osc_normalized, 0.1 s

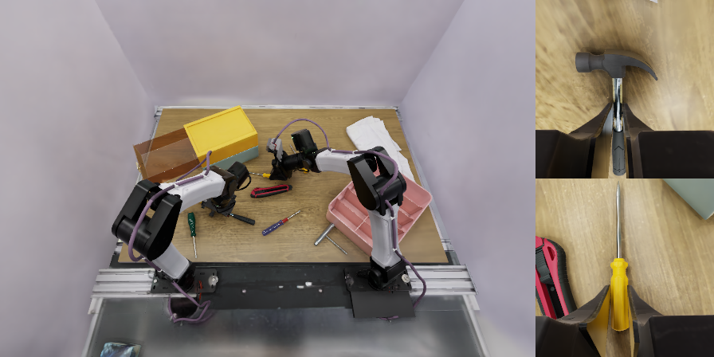R 386 24 20, 10 84 -54, 97 -20 -14, 17. L 232 195 16, 12 31 -94, 94 -35 1, 8. Camera -111 44 854, 50 -1 -87, -1 -100 0

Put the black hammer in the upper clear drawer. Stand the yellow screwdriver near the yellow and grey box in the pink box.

[-0.012, -0.005, 0.071, -0.009, 0.019, -0.002, 1.00, -0.019, 0.015, 0.076, 0.014, 0.022, 0.000, 1.00]
